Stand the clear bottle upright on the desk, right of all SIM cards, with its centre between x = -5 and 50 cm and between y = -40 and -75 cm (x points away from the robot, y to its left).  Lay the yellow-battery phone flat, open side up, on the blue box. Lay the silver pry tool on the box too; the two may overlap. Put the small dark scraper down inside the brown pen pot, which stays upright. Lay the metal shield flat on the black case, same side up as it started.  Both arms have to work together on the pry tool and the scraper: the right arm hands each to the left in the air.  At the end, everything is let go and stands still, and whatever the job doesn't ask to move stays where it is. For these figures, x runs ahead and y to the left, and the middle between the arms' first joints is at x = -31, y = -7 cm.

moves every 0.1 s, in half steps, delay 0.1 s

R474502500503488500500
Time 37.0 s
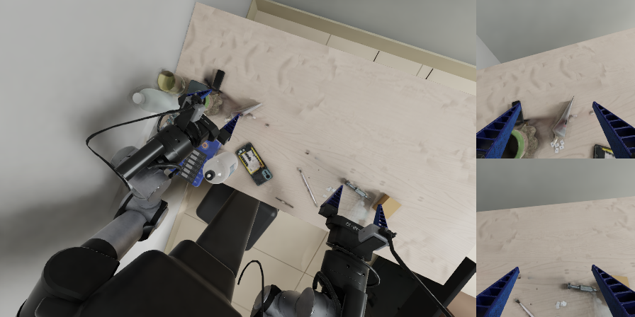C605 R551643207533560573590503457104e501635112 L460645268552561559575499434104e393636185

R450506501503478500500
R418512496504464499500e519490424
R391512497508452501500e531482404
R380520493506448501500
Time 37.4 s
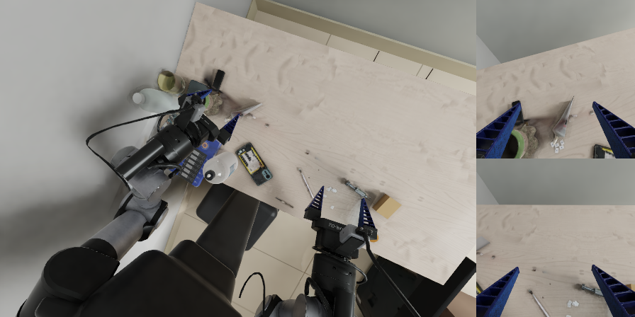C605 R534644207512556582598505482104e503634102 L460645268552561559575499434104e393636185

R374518495507444499500
R371516494508444501500e525480450
R374520492507446502500e530482467
R373522493507444502500
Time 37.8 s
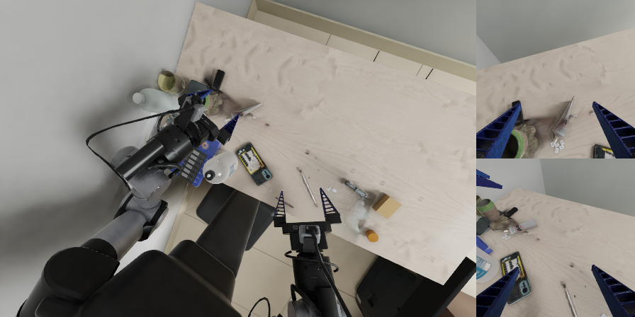C605 R507647207476550583597505525104e507631092 L460645268552561559575499434104e393636185

R374520495507444502500
R375518496507444502500
R372516496508444501500
R379516495508446501500
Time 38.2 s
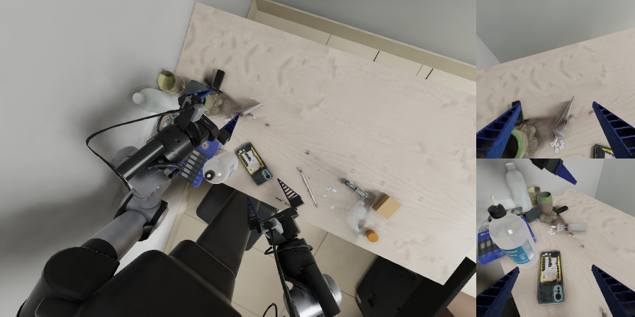C605 R479650205443545569578503563104e513630095 L460645268552561559575499434104e393636185

R385516496506450501500
R416512500503464500500
R442506500504474502500
R472504499503488500500
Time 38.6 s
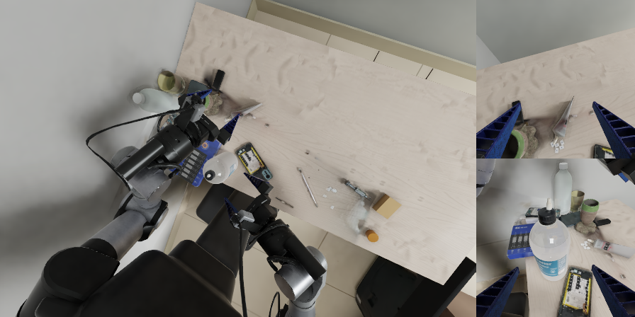C605 R461652205425542551557500582104e516631103 L460645268552561559575499434104e393636185

R492502499e512496506
Re512496503
hold
hold
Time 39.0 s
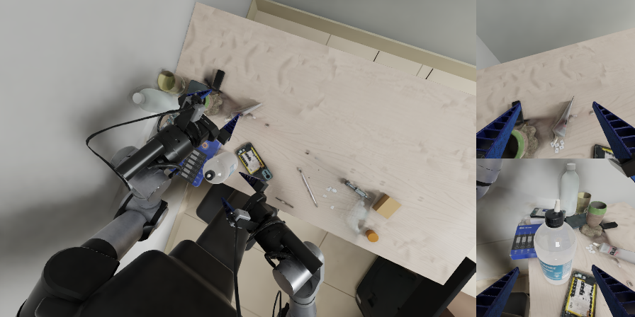C605 R460653205425542551556500583104e516631105 L460645268552561559575499434104e393636185

hold
R487506510
R475514520
R458522531
R449528535e492506539
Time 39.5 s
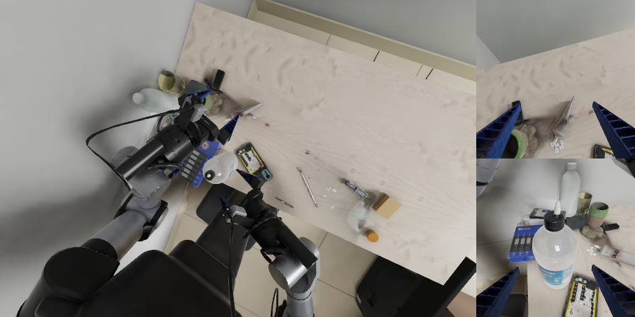C605 R455655208425542551556500583104e514632108 L460645268552561559575499434104e393636185

R446528535e498502540
R451532531
R459524525
R469518519e507496528
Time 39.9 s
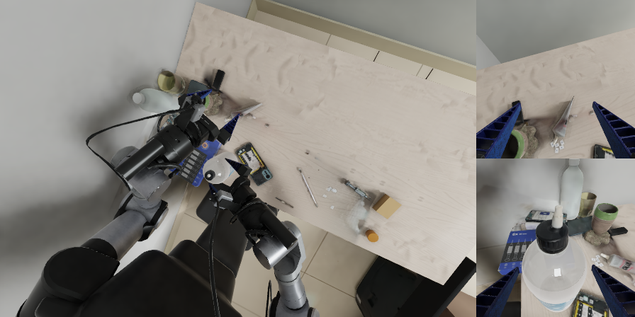C605 R445661215425542551556500583104e513633115 L460645268552561559575499434104e393636185

R486510511500500500481e524490521
R498508501499498498481
R502504499497500500471
R502502499500500500479
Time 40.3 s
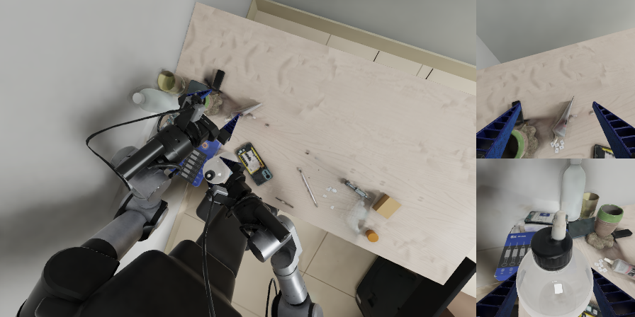C605 R443662217425542550556500583085e514632118 L460645268552561559575499434104e393636185

R502502499500500500481e518494504
R502502499500500500481e517494505
R502504499499498498482
R500502500
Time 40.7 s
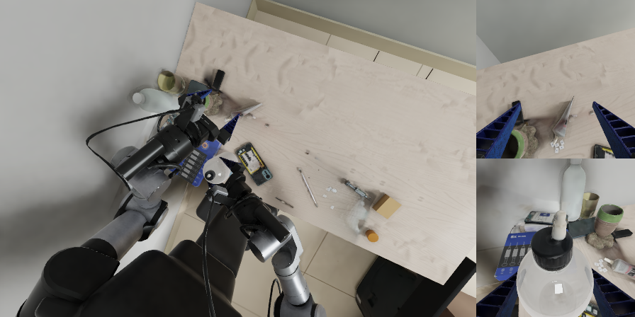C605 R443662216424542550555500583085e516631119 L460645268552561559575499434104e393636185

hold
hold
hold
hold
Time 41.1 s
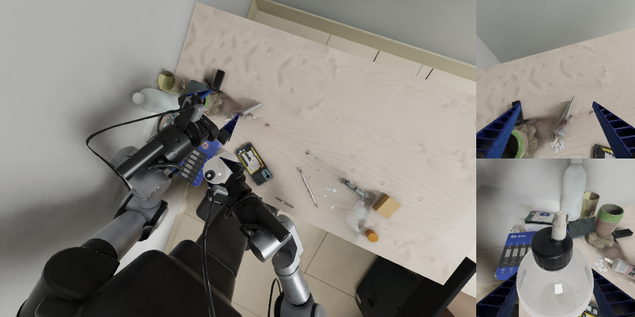C605 R443662217424542550555500583085e516631119 L460645268552561559575499434104e393636185

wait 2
R506480501
R511458501500502500490
R552454515503510500490 L503508490501510504500e456490522
R587456530507518502490 L506516478502520509500e436484532
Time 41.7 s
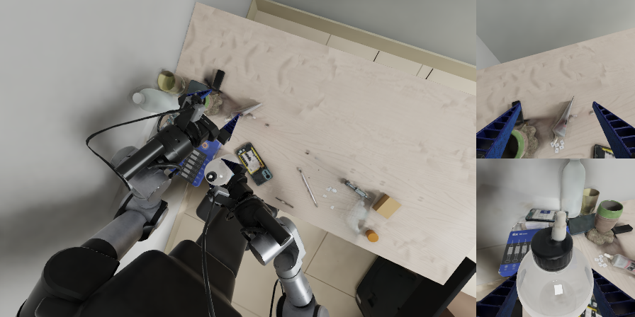C605 R447658216426544551557502582085e519630118 L461645267554561558573499432104e391636186

R615476537506522501490 L507530464501532517500
R616482534505522503490 L513538452500542520500
R623486530504524502490 L510542449502546522500
R625488526504526502490 L511544446500548523500e460478534
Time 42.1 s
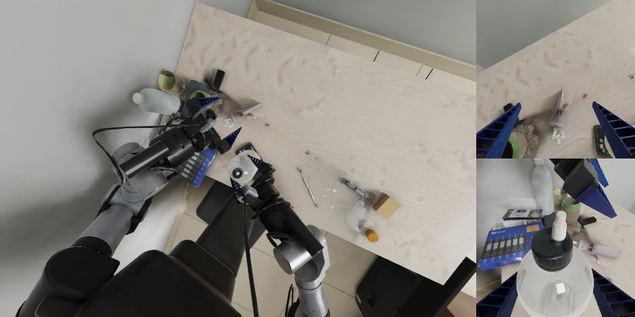C605 R473658222435544562570502572085e526627113 L464652258560569542550509414104e381632193

R624486519506526501490 L512544445501550524500e469476542
R625486514504528499490 L514542446503550523500
R626486508503528500490 L512544445500550523500
R626482505504528502490 L512544445501550524500
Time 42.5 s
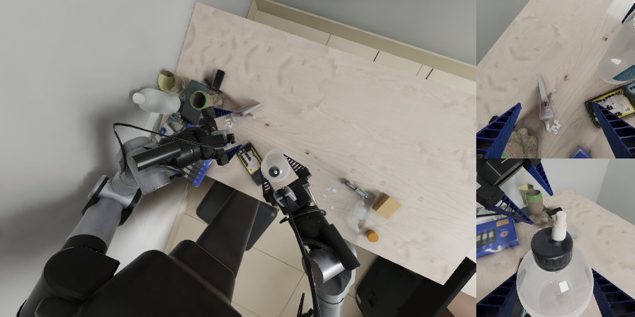C605 R499658223448544573582501557085e530623106 L466661245559579519512515402104e376628201

R628484501506530501490 L514542446503550523500
R628482498506530501490 L514542443502550522500
R627482497503530500490 L511542446500550523500
R630482497504530499490 L512542447501550524500
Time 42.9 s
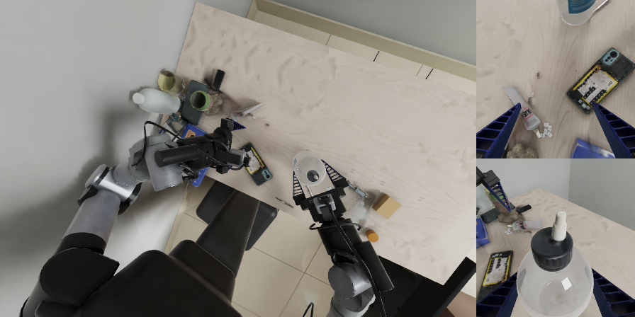C605 R525658222465544583592502539085e533620100 L469670233548588500472515405104e380625209

R627480494504528499490 L513542449503550523500
R629482490504530499490 L514542443502550522500
R631480492504530499490 L514542443500550523500
R629480490504530499490 L514540443501552524500e563476545
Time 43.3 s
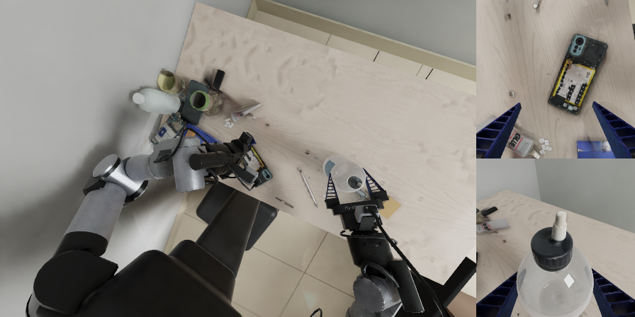C605 R551657218483544588598501519085e535618098 L472679222530594486437509423104e390623216

R629476490504530499490 L512548450502546522500e559474540
R631474492506530498490 L508558461505542519500
R632474493506530498490 L503556475501524512500
R631474492506530498490 L503546490500506503500e513490510
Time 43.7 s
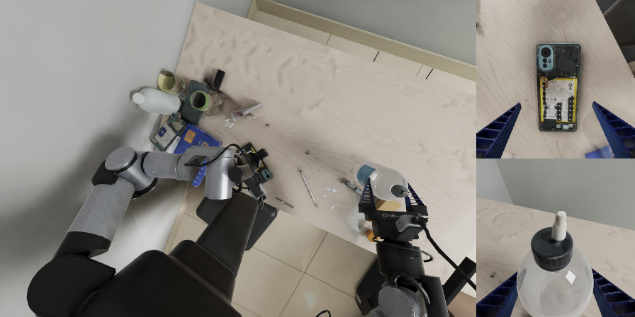C605 R577657214502545590600501497085e538616099 L474689213513597481417501444104e400620221

R629474493506530498490e512496529 L498528501e502484519
R626478492503530498490e514494534 L497508505
R586502499504520499490
R549522505506510498490
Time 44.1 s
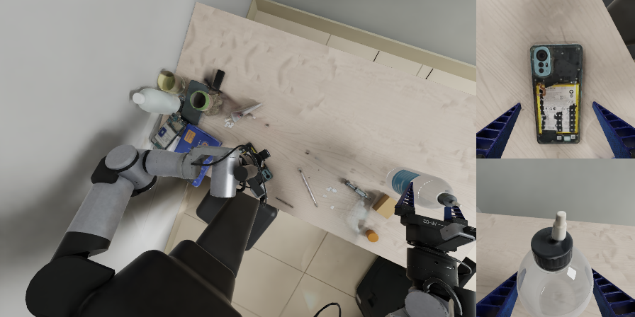C605 R601658211519544588598500479085e540615104 L474693213513597481417500444104e401618223

R518524506506506501490 Le504482518
R509508508504504499490 Le504478522
R502504506
R500502503
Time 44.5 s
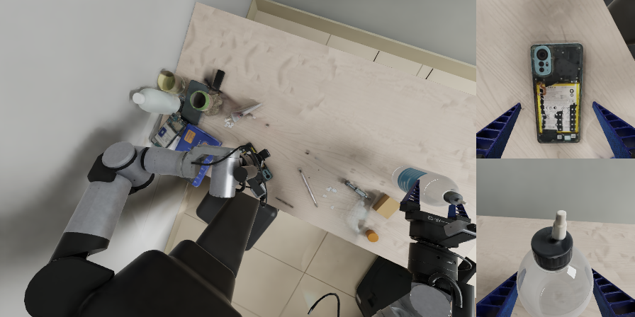C605 R603662212522542588597500476085e539616107 L474693213513597482417501444104e401617224

R498502501501500502514
hold
R498500501500500500516
R498496504502500499508
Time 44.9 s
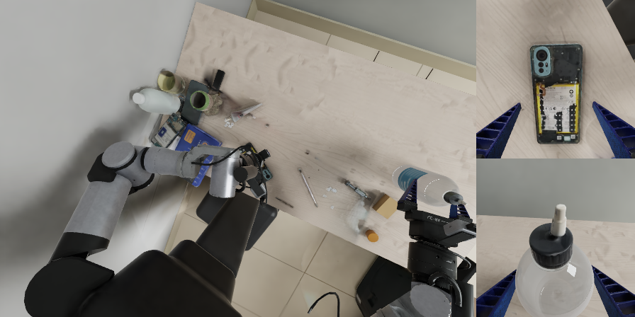C605 R603662212522543588597501476100e539616108 L474693213513597481417500444104e401616224

R498496504
hold
hold
hold
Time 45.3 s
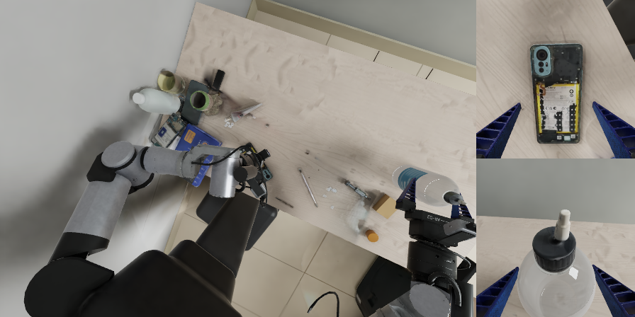C605 R603662212522542588597500476103e539616105 L474693213513597481417500444104e401616225

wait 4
R496490478 L499508498500500500493
R489480457 L499518498500498500493
R486468430 L499522498498498501490
R479460418 L499522496498498501493e505496503
R455462413493494498495 L499512496500498500481e505490509
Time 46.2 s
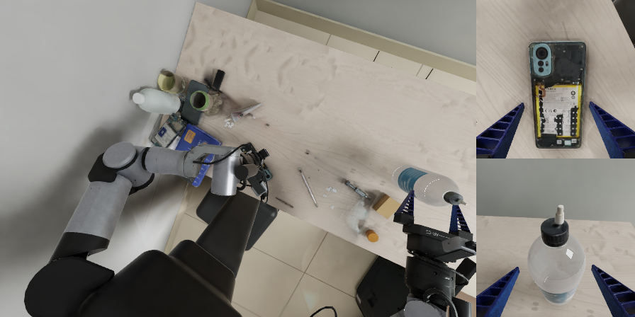C605 R600656200522542588597501475103e537614094 L474697213513597481418500442091e402616224

R430466418488488497495 L498502501501500502484
R422496427473476495478 L500500500500502500477
R426524431459466494480 L502500499500502500484
R428534434455462495470 L502500499500500500487
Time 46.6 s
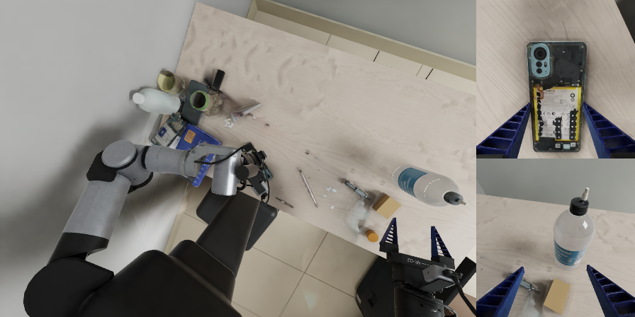C605 R585655184509557581600496491081e535607078 L473697213513597482418500442074e402615226

R427536436453462496479 L502500499500500500487e503488510
R432534439455464495473e523462494 L499474493500500500487e501480517
R439532441459464494482e521470501 L497450490
R454522460472474497483 L504442482
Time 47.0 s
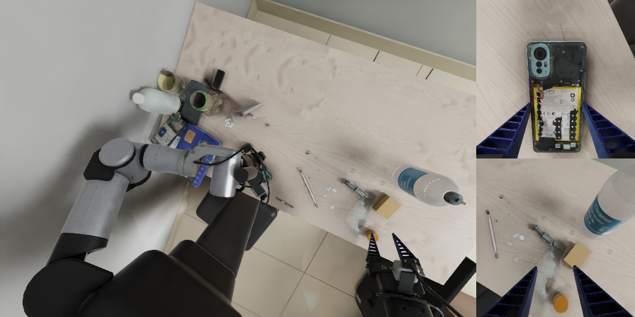C605 R570662170492580559598495520044e540597075 L473692211512598482419499442074e402613227

R469514473480482498491 L504446479
R485506487489490499500 L503468488
R498500497 L503488498
hold
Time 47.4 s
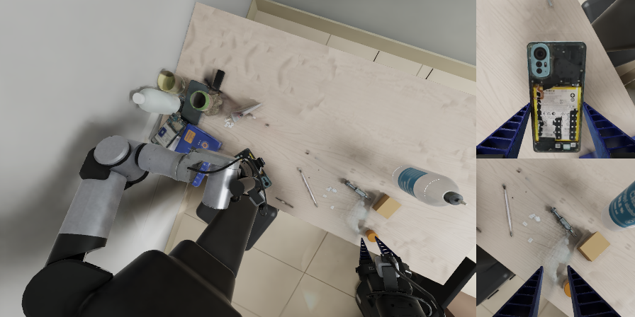C605 R566664167489585551596496528036e542595076 L473686209512597482418500442074e402611229

hold
hold
L503498495499498498490e499502498
L507496487498488497490e490516487
L511494479494474492490e481534472
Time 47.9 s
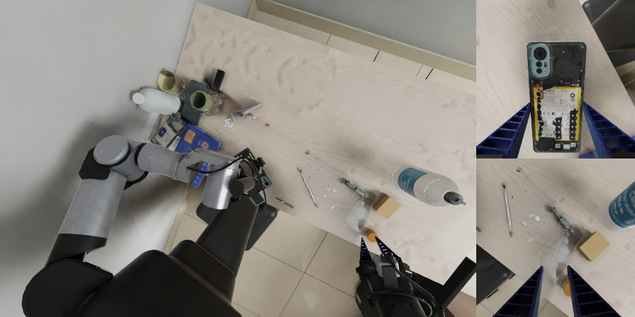C605 R566664167489586551596496528036e543594076 L474685209514597482421500439074e400613227

L512492473491462489490e471546457
L510490480489448489490e463554443
L503486490487436490490e456558428
L487484510488424491490e450556414
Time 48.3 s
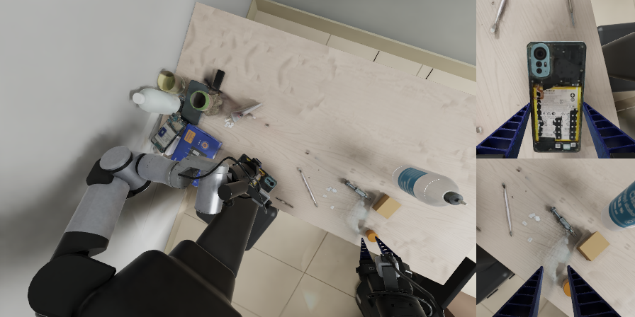C605 R566664167489586551596496528036e543594076 L475683206528595484449501414074e393623216

L468486530488412491490e443550402
L440494547489404496490e440540394
L408500557490400503490e443530392
L383504559492400506490e448518391
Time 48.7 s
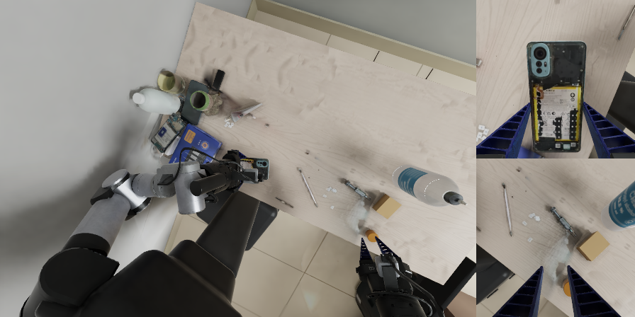C605 R566664167489586551596496528036e543594076 L463682216535594501518495402074e382631196

L367506554496404508490e451508396
L360506539497412510490e457498407
L369506524499426511490e468494423
L396502513500446510490e480492442
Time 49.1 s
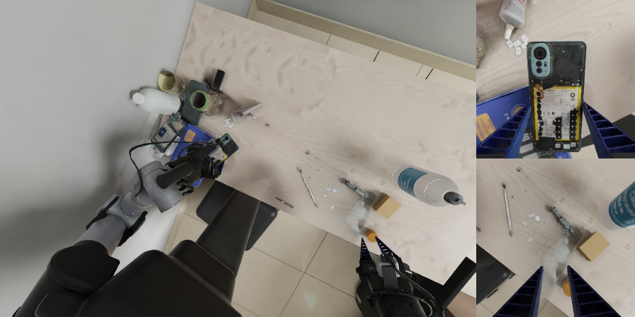C605 R566664167489586551596496528036e543594076 L434683226521596519575498433074e374632178

L438500505501470507490e490496467
L478498502500488503490e497498490
hold
hold
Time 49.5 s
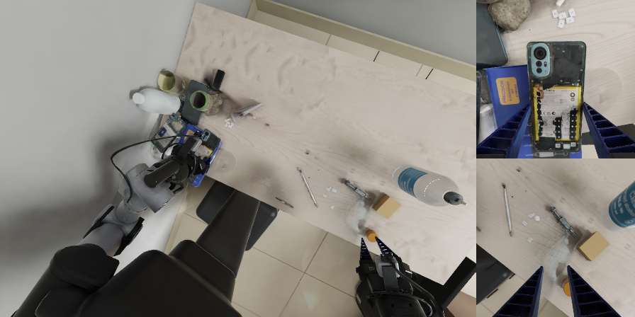C605 R566664167489586551596496528036e543594076 L426683226514597522583500444074e372631172

L504500499
L504500499
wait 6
R485510507497498500500 L490506490498494501490
R468520515496496498500 L477514480497488502490
R439534530493492501500 L468522472495486504490e466482486
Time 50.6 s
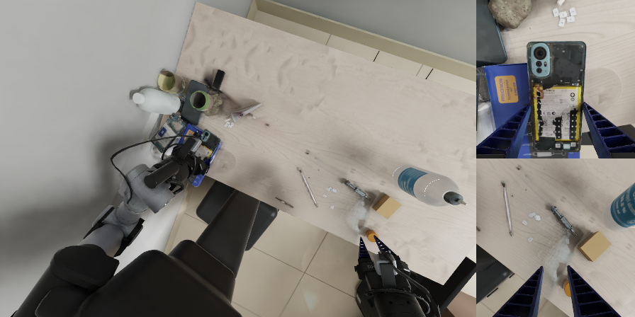C605 R564666168489587548595495529036e543596078 L424684225513597522585500448074e371631170

R422544541490490500500 L467526470494484502490e461480490
R409548546490488500500 L475524481495492504490
R403550548488488501500 L487522490
R400552551487488500500 L494512499
